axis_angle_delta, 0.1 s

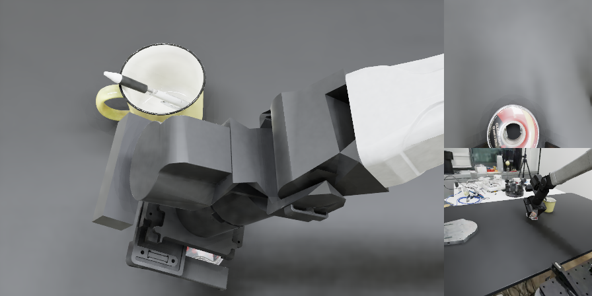R 566 47 17, 53 -5 -85, -7 -100 1, 73. Camera 526 211 557, 3 -45 -89, -100 -7 0

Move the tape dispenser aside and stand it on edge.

position: 1.8 0.1 0.6; rotation: 0.08 -1.00 0.00 2.9
